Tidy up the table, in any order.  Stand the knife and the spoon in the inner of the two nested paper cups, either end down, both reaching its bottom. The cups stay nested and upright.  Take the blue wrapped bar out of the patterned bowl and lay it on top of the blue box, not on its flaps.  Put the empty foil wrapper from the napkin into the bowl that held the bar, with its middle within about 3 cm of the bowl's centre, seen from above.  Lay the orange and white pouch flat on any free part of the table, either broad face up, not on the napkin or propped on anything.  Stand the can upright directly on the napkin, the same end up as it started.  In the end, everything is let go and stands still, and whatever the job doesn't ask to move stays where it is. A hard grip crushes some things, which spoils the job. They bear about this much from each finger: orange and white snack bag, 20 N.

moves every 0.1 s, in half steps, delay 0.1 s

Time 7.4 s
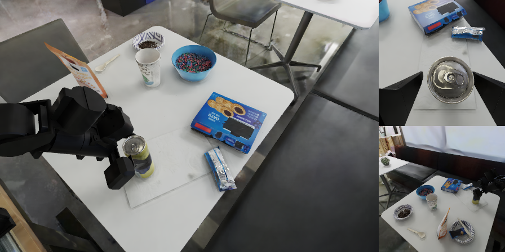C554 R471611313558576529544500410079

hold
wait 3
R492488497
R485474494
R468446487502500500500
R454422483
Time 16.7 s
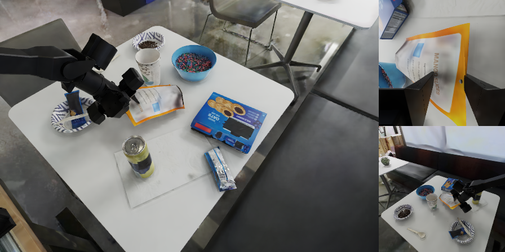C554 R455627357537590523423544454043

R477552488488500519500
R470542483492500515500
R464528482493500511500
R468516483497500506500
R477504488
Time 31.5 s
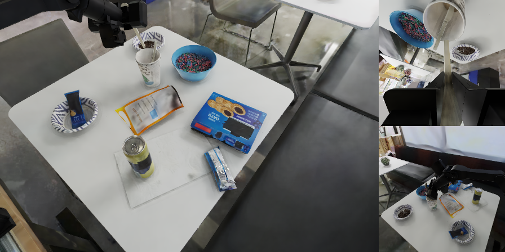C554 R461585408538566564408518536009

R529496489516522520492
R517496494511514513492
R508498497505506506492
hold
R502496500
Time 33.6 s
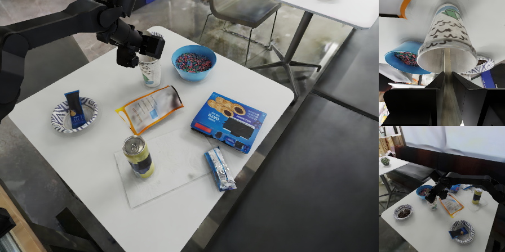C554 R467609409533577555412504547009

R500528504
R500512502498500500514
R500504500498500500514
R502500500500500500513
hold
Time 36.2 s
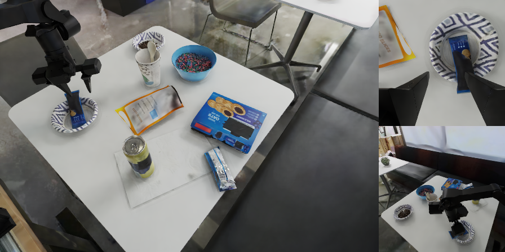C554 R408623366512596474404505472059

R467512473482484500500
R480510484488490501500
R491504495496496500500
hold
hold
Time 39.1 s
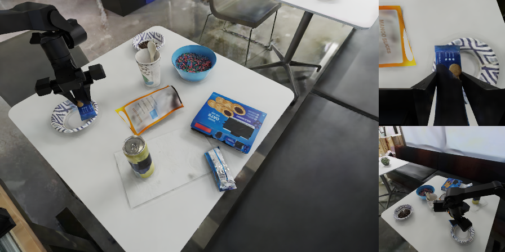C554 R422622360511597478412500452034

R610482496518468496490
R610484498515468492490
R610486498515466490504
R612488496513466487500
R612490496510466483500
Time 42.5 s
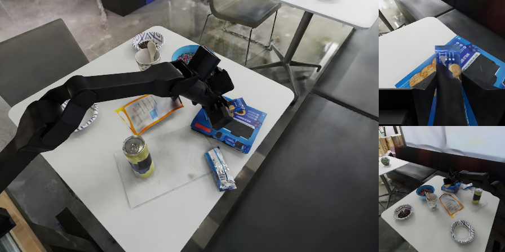C554 R533624358570568521525504403034

R506518503
R504506502502500498524
R500500502502500498524
R500500500500500500514
hold
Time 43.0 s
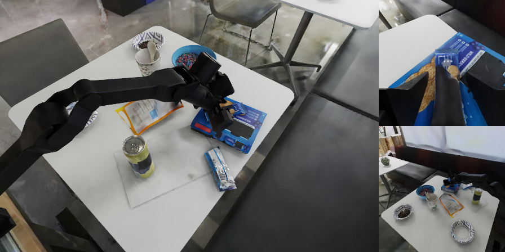C554 R534626358571567521525504403057

hold
hold
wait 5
R494490499
R488474497
R481456490502502502500
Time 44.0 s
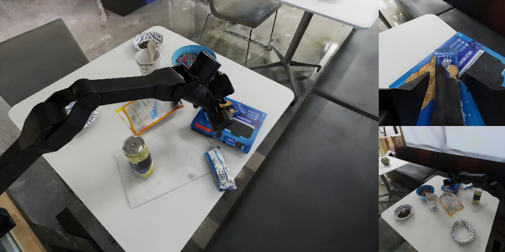C554 R533623357570568521525504403056

R474444487504506504500
R476464466513520511500
R482488450520532516500
R486510429529548525500
R487514415533560529500
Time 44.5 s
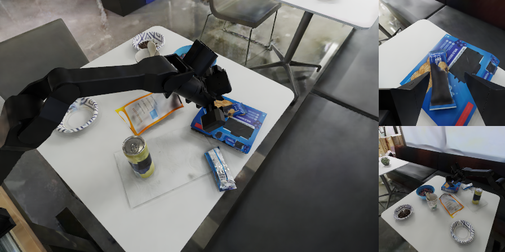C554 R528618346566574513497520402056

R486512411537568528506
R484516409535570526507
R484514409533572523506
R484514409532574521500
R485514417528570519500
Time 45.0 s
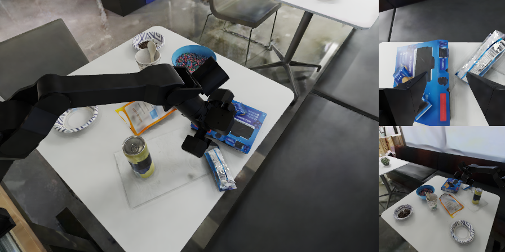C554 R524621325554584498441536428064

R486512425524564516500
R489508439517552510500
R491508453513542509500
R495504468509528505505
R498502480506518503500
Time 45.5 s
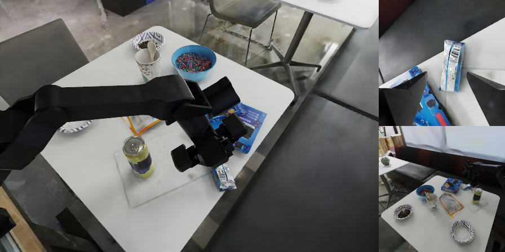C554 R521623311543590489414537466066

R499504492502508502500
hold
hold
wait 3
R501508506
R501516510500502502500
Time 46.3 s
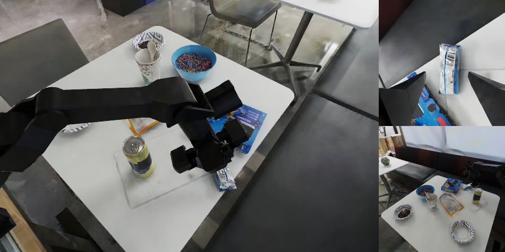C554 R521624311542590488412536469069

R504530516499506506494
R508542521499508506494
R507548513498504504500
R510542503
R512530497500500500495
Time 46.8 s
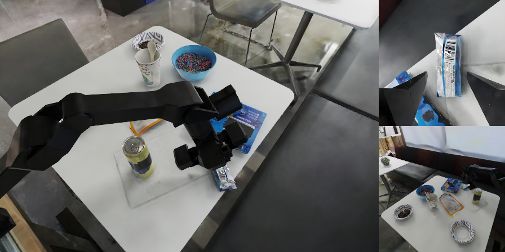C554 R523634313538591486410533472061

R506520499
R504508498500500500465
R500504500500500500468
R500500500500500500480
R498500500500500500495
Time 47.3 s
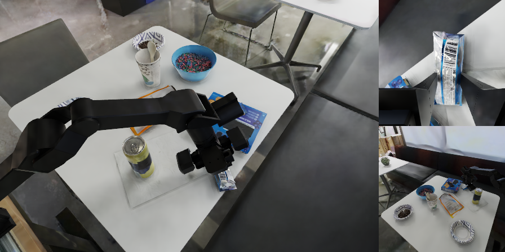C554 R524636313538591486410533472030

R500500500500500500495
R500500502500500500495
R502500500500500500505
hold
hold
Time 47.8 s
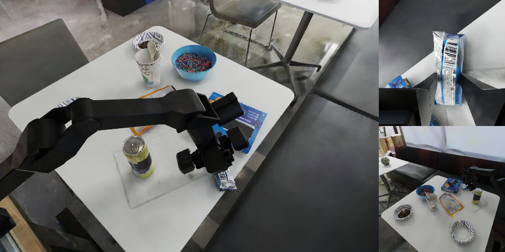C554 R524636313538591486410533472030

hold
R494486499
R490472497
R477442494
R469416495500498500500
R458390505498492500500
R453376513498486498500
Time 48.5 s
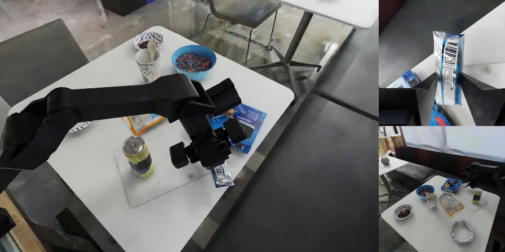C554 R517616313538591486411533469030

R438382523496482498500
R424396526496480498500
R399428537496474498500
R382452545496468498500
R373470552496464496500
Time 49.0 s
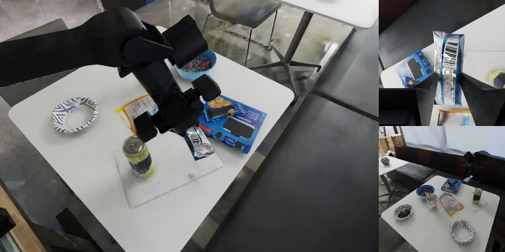C554 R497596321542590492419533451030

R371480552496462496500
R369494552496460496500
R369498550496458498500
R369500552496454496500
R367500553498452496500
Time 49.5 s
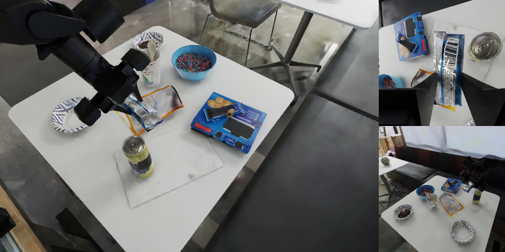C554 R464593334545589505443533425030

R367504555498450496500
R367504555498448496500
R367514555498446496500
R369522552498446496500
R379544549497448494500
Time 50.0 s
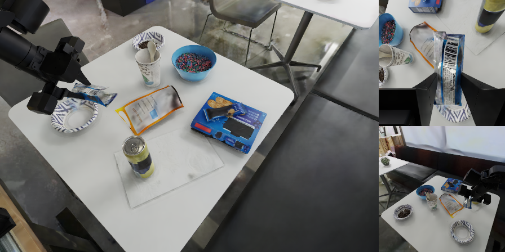C554 R427597349540588525489532406030

R385558549499450494500
R414582537497460494500
R439592527498470496500
R464586518500482496500
R471572515502486496500
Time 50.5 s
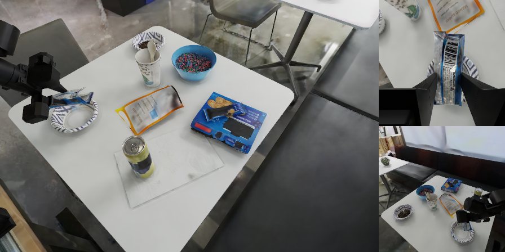C554 R410615356535587535516531406030

R481548510500490498500
R488530505
R496512502
R498506500
hold
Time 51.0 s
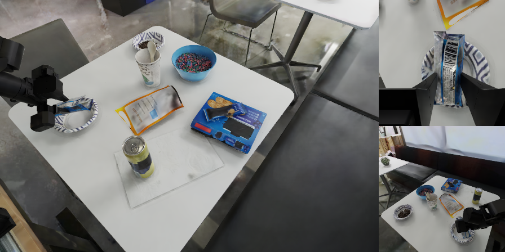C554 R407622357534587536520531407030

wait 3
R500508504
R501516506
R503526508
R503532508
R503528506
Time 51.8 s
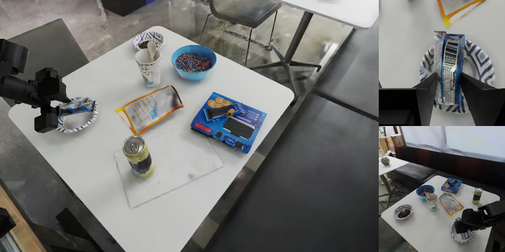C554 R407627359534587536520531407030

R500520504
R500508504500500500531
R502504500500500500531
R500500500500500500519
hold
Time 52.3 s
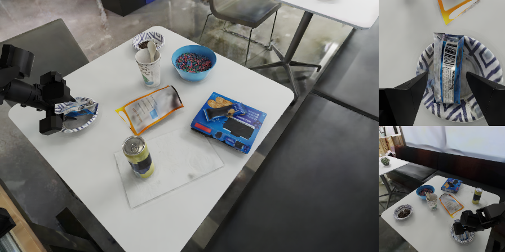C554 R408629359535587536520531407061

hold
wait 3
R498488498
R496478496
R493448493
R491428487
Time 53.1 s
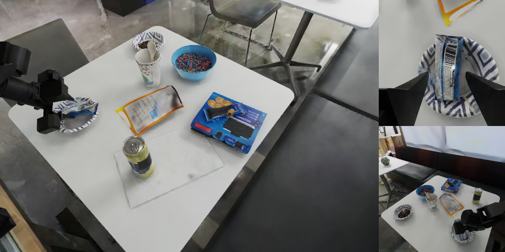C554 R407622358534587536520531407060

R495414490500498500515
R502412500500498500515
R507422505502500500515
R507438505500500500506
R502462504500500500507
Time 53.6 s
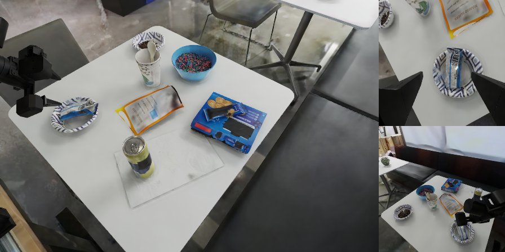C554 R407605359535586537520531407085

R502474502
R502492500
hold
hold
hold
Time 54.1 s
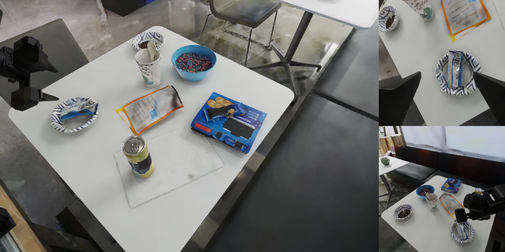C554 R408601359535586537520531407085

hold
hold
hold
hold
hold
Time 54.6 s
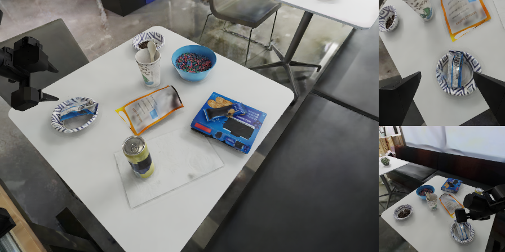C554 R408602359535586537520531407085

hold
hold
hold
hold
hold
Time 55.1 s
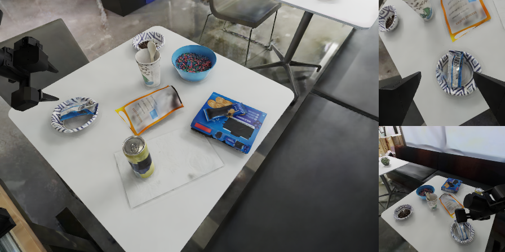C554 R408602359535586537520531407085

done
